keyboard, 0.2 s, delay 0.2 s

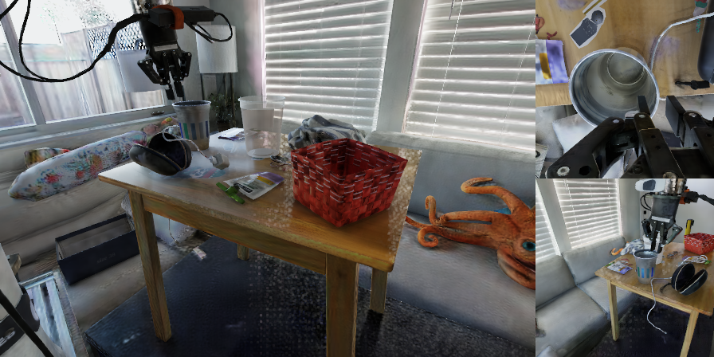R -230 74 720, 8 99 12, -60 14 -79, 24. Camera 226, -1 39 92, 100 2 0

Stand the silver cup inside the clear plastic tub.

> d1 f1
